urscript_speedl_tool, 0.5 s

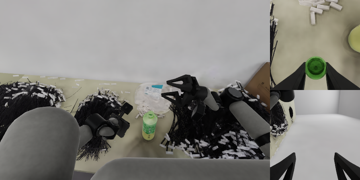R 115 344 330, -99 -14 4, 14 -99 1, 61. L -50 614 339, 34 82 46, 79 1 -62, 30. Base. Camera 688, 0 72 69, 100 0 0

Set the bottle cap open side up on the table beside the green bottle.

speedl(in_tool([0.000, 0.000, 0.000, 0.00, 0.00, 0.00]), a=5) # right
rq_move(80) # right
speedl(in_tool([-0.029, 0.012, 0.050, 0.03, 0.00, 0.00]), a=5) # left
rq_move(255) # left
set_base([0.000, 0.000, 0.000])
